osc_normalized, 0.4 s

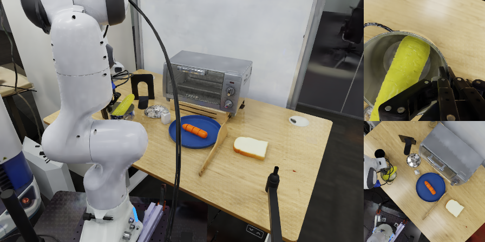R 476 162 113, 0 -1 -100, 18 98 -1, 5. Camera -505 -272 736, 82 9 -56, 11 -99 0

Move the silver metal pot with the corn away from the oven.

[-0.096, 0.307, -0.125, 0.000, 0.000, 0.000, 0.99]
